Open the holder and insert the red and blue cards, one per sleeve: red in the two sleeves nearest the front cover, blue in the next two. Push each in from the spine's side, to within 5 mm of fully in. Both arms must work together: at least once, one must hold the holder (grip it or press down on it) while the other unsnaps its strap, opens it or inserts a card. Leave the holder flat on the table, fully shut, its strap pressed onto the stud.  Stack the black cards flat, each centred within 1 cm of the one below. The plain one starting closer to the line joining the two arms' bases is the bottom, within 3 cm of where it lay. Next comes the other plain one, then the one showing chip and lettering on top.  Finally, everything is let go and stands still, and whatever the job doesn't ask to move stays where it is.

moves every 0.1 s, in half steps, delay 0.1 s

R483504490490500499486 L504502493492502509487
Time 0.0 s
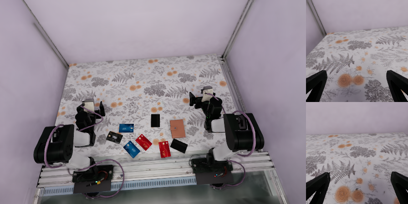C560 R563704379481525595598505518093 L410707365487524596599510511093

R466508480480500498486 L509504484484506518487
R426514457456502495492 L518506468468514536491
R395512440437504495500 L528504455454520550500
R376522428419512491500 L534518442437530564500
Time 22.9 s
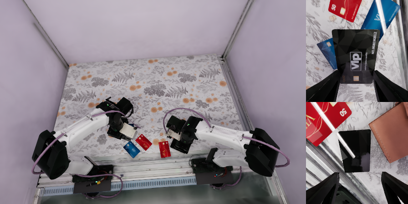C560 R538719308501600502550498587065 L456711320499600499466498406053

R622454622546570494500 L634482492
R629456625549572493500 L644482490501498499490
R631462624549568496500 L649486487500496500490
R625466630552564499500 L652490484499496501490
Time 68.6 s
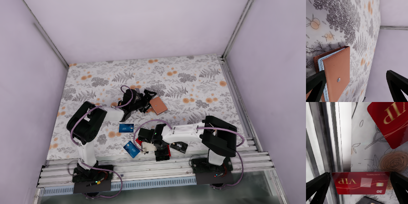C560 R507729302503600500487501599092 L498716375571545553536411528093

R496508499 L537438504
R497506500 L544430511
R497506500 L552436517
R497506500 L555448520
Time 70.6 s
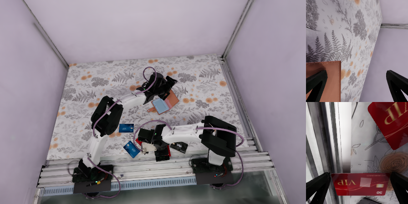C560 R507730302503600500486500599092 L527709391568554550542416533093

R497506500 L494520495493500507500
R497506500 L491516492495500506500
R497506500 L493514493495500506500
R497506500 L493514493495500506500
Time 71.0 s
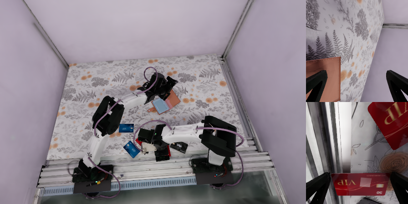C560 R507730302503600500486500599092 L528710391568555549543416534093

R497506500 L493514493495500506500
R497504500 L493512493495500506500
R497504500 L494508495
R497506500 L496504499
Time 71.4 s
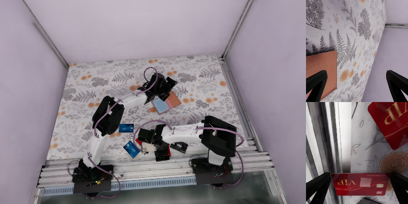C560 R507730302503600500486500599092 L527712391566557548545418536093

R497506500
R497506500 L499496501
R497506500 L500494503
R497506500 L500494503
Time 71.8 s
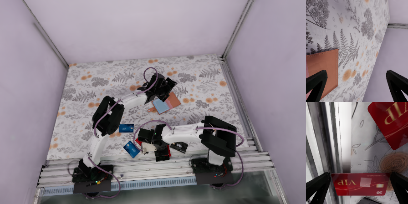C560 R507730302503600500486500599092 L527713390566559547546419537093

R497504500 L500494503
R497506500 L500494503
R497506500 L501496501
R497506500 L501496501
R497506500
R497504500
R497506500500498503477
R497506500500498503477
R498504496499498501485
R498504496499500501486
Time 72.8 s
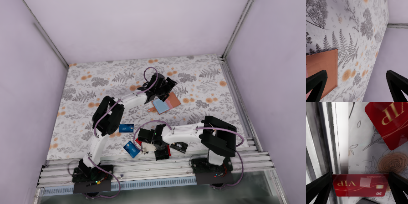C560 R506730303502600502486499599084 L527713390566559547546419536093

R498502496499500501486
R498500496499500501486
R498490496
R498480496
R498470496
R498460496
R497460497
R494460497
R491464498
R490466499499500507490
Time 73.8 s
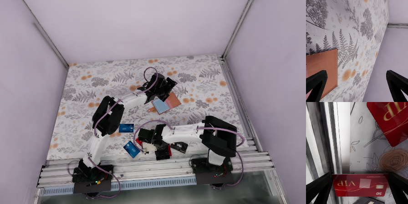C560 R507729302504600501486499599084 L527713390566559547546419536093

R487466499499500507490
R487466499499500507490
R489470501
R493482499
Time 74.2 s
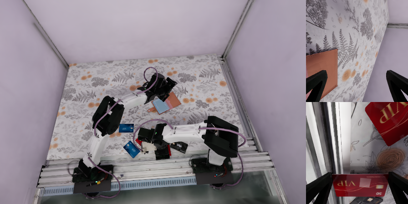C560 R506726303502600501486499599084 L527713390566558547546419536093

R501496499
R504502498
hold
hold
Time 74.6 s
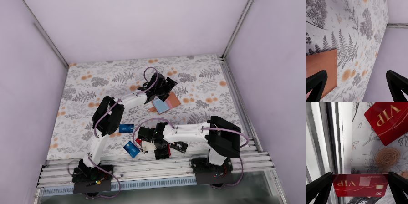C560 R506725302501600501486499599084 L527712390566558548546419536093

hold
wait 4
R501494501 L493492496509508505477
R504486504501504499490 L485484492517516510477
R521476522500526497490 L471470482534532522485
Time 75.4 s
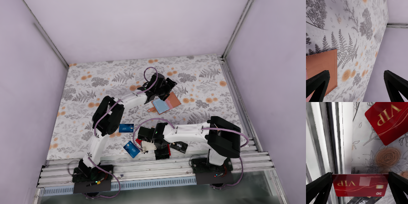C560 R506725302501600501486500599084 L527712390566558548547419534078

R536464541503546497490 L457456469547546532500
R561462566504576496490 L440456456560558538500
R578462584507598495490 L430454452570568542500
R588468591508612494490 L424480444577574546500
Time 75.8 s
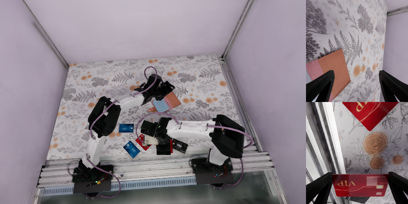C560 R511721308502600500506500600084 L522711386566559546563423508071

R593476588508616491490 L429502438580578546500
R598480586509618490490 L435518435581578544500
R600480586509618490490 L440520435580578543500
R599478587514618491490 L440512438584580538500
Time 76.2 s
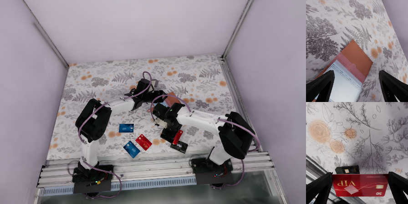C560 R523717322504600500558498581084 L510714377568560542574445461071

R595474592515618492490 L440504441588580537500
R577474594518614492490 L445506445582574531500
R563478595518612492490 L452512449573568526500
R532492602517614491490 L471520463555550517500
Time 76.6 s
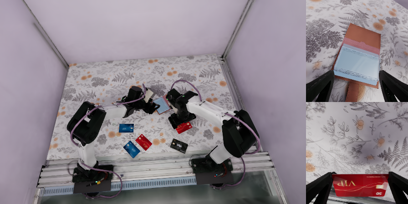C560 R536713337505600503593494537084 L500719369570559539561479423071

R511508607512616489490 L483528474536536508500
R489516614514620491490 L494522483520522502500
R482518618515624492490 L496524486510514498500
R480514620520628493490 L494530483500508500500
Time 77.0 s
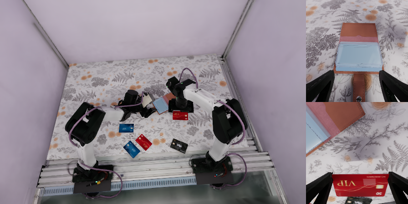C560 R535713354508600505599493486084 L498720367573555540548499412071

R482514618520630493490 L489536479494506500500
R485518608518626492490 L489532479492506500500
R488520600517620491490 L491528481492504500500
R498530568512596489490 L491530481490504499500
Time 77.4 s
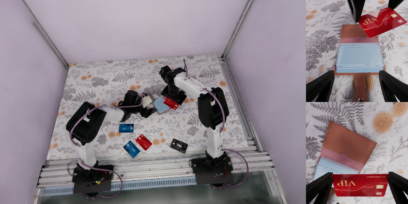C560 R527715373510599508576498435084 L498721367574554540547502412071

R503538541508574488490 L489530479489504501500
R513536509502550489490 L491528481489504501500
R514530502502532489490 L494516486492502500500
R516520501502520489490 L498506493
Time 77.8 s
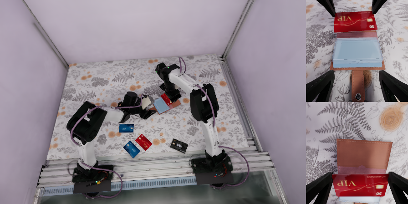C560 R524719380512599508552500414084 L497724365574555538546499411071

R517516502502514489490 L500504494
R517516502502510489490 L500502497
R517516502502508489490
R517516502502508489490 L499504499
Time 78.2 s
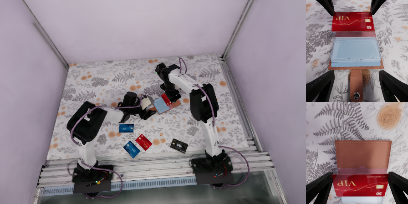C560 R524719380513599508548501412084 L497724365575555537545499411071

R517516502499506489490
R516516501499506489490
R511514499498504493490
R507506498
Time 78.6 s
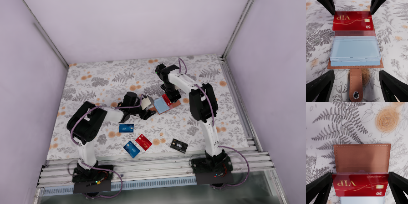C560 R526721381517598508546499411084 L497725365575556536545498411071

hold
hold
hold
hold
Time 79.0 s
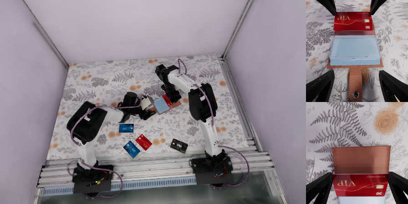C560 R527721381518598507545498411084 L497725364575556536545498411071

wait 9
R498502496500502500490
R498506493500506500490
R498506493
R494504497
R490500499
R489498503
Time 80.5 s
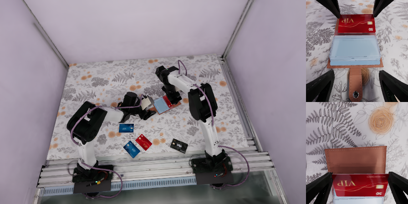C560 R528723379519598505543496410084 L497725364575556536545498411071

R489498503
R489498503
R489498503
R489498503
R489498503
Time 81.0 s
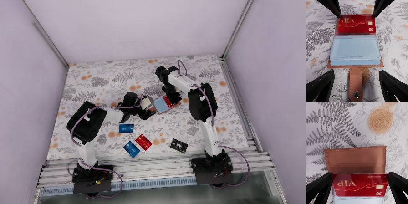C560 R528723379519598505542496410084 L497725365574556536545498411071

R490498505
R493498505
R496498504
R499498504
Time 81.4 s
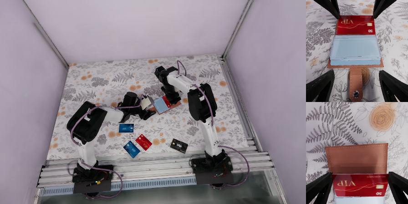C560 R526723379519598506542497409084 L497725365574556536545498411071

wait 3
R500500500
R500502500
R500504500
R500506500
R501508499
R503510497
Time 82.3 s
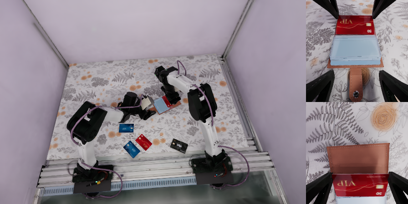C560 R526723380518598507542498409084 L497725365574556536545498411071

R503510497
R503510497
R503508497
R503508497
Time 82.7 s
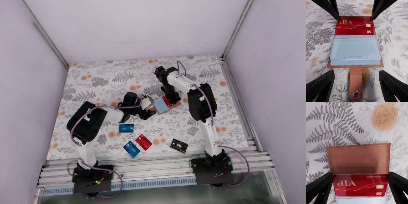C560 R526723380518598507542499409084 L497725365574556536545498411071

R504508496
R504506496
R504506496
R501504499
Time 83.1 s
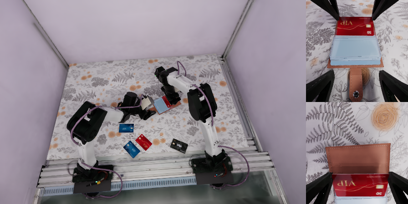C560 R526724379519598507542498409084 L497725365574556536545498411071

hold
hold
hold
R500504500
R500504500
R500506500
R501506499
R501506499
R501506499
R501506499
R501506499
R501504499
R501506499
R501504499
R501504499
R501504499
R501504499
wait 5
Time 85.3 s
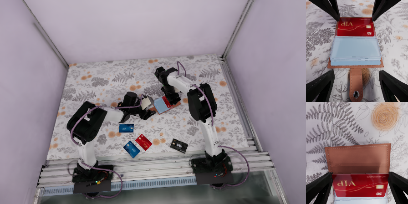C560 R526724379518598507542498409084 L497725365574556536545498411071

L509504508
L516508515
L522512517
L522516512
R496502496 L516516506
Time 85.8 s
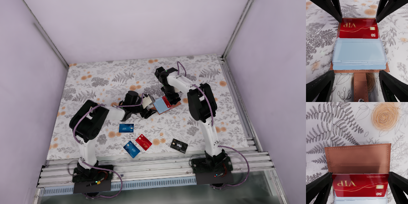C560 R526725379518598507542498409084 L498726368574556537546498411071

R490502493 L514516502
R484502491 L511512499
R477502487 L507508501
R468504485497500506490 L508508500
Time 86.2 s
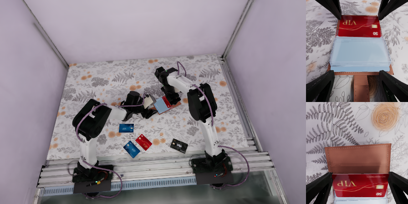C560 R526725379519598507542498409084 L499728368574556537546497411070

R459504479495500509490 L507508498
R451506477494498513490 L507508498
R443506473491498516490 L507508498
R436508469491498519490 L507508498
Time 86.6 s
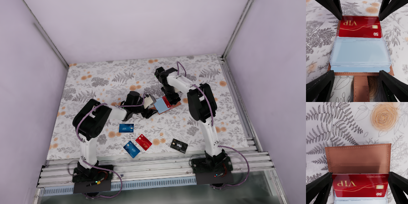C560 R526724379519598507542498409084 L499728368574556537546498411070

R429510465488498522490 L506508497
R429510465488498522490 L503508494
R443506473491498516490 L500508492
R467502486495502512490 L498508490
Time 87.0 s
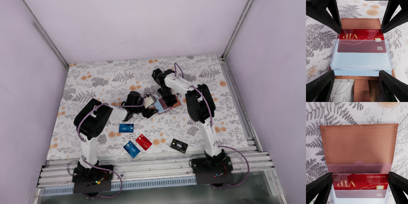C560 R519726376512599504543498410084 L500728369575554538546499411070

R480500492497502506490 L497510492
R481500497496502510490 L498508490
R484500499494502513490 L497508492
R484500499487502526490 L497498492
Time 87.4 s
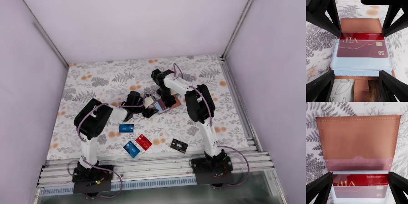C560 R518726375510599503543498410084 L500728369575554538546499411070

R489500501481502536490 L495490490
R489498501482500535490 L495488490
R489494501485498535490 L494482489
R487494499486496530490 L492476490
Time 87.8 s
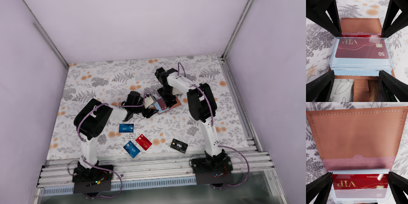C560 R517727375497600495542497409084 L500728369575555538546499411070

R487494499487496532490 L492470490
R489494501487496529490 L490466493
R489494501485498538490 L493466496
R490492502481496545490 L493466499
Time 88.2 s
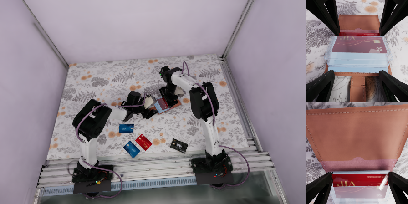C560 R518727375485598489542496409084 L500728367573557536546497411070

R490492502477498552490 L494464503506500497500
R490492502474496555490 L494464503507500495500
R486490501481496542490 L494464503507500495500
R483486498489496527490 L496464504507500495500
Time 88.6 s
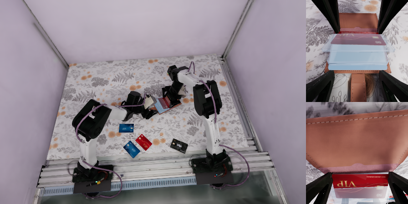C560 R519728375465591480542496409084 L500728367573558536546496411070

R483484498495496514490 L496466504507502495500
R486486501498496509490 L497476503506502497500
R486486501498496509490 L497490500
R486484501498498509490
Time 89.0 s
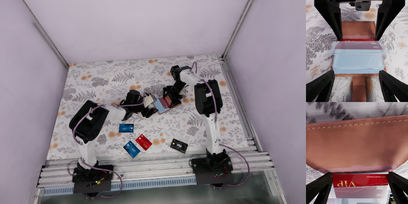C560 R519728375460589477542496409084 L500723368574556537546498411070

R489486501499498507490 L498506496
R490486502
R493488502
R494490503
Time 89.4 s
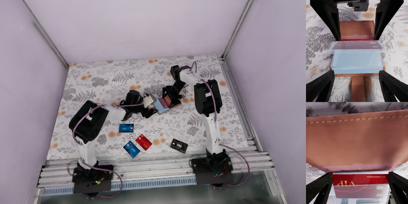C560 R518727375458587476543496410084 L500724367574556536545498411070

R497496503
R499496501
R499496501 L497502503
hold
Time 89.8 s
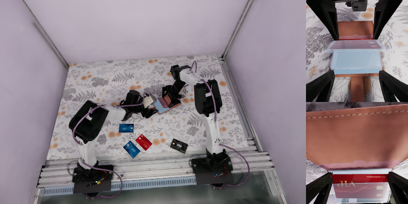C560 R517727375457587476543496410084 L500723367575556536545498411070

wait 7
L515502508500498500500
L525502512
L533502514500496500500
L533502517
L532504515500494500500
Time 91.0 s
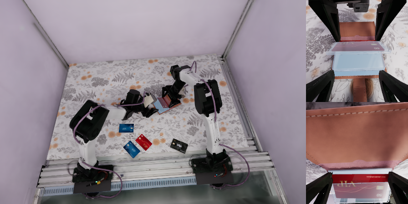C560 R517727375457587475543496410084 L500723368575556536545498411070

L529504516500494500500
L522502517500494500500
L524500519500494500500
L525496520500494500500
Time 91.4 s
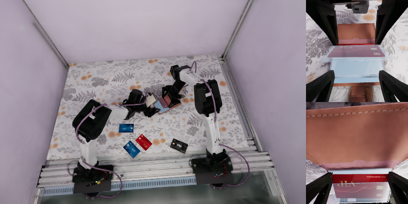C560 R517727375457587475543496410084 L503724369575556536545498411070

L529498518
L525502514
L519506509
L515504508
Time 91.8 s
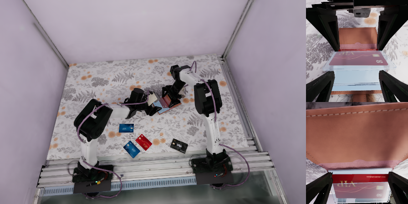C560 R517727375457587476543496410084 L505723370575555537545499411070

L513504506
L513504506
L513502506
L512502505
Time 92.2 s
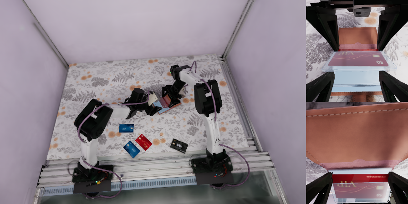C560 R517727375457587476544497410084 L506724371574556537546498411070

L509500505
L503496506
L503494506
L502494504
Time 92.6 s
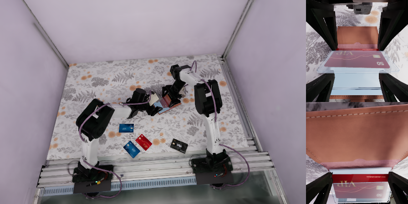C560 R517726375457587476544497410084 L507725371573557538547498412070

L502492504
L502494504
L502494504
L502494504
L502494504
L502494504
L502494504
R499502499497500500514 L504492504
R499502499497500500509 L504492504
R500502500497500500508 L506492505
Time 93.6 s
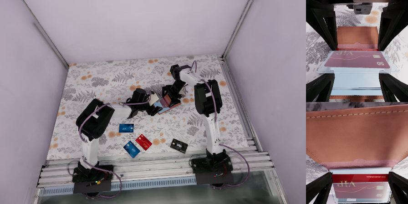C560 R517726375457587477544497410088 L507724371573556538547498412070

L503500500
R504496501 L498510493
R506490503 L498514490
R517472508 L497516489
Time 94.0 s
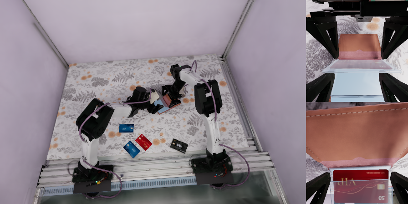C560 R517726376457587477544497410092 L508721373574554540548499412070

R529456510 L497516489
R553442516500500497500 L495516490
R574436516500498494500 L494514492
R614438514501494490500 L497514494
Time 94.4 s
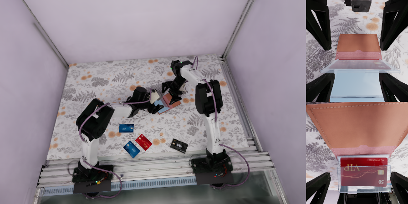C560 R519719378456587478544499410092 L509721373574554539547499412070

R639436510503490484500 L501512496
R644456466506484478500 L514504502
R635468425506482476500 L524496509
R613480376509478476500 L538484518
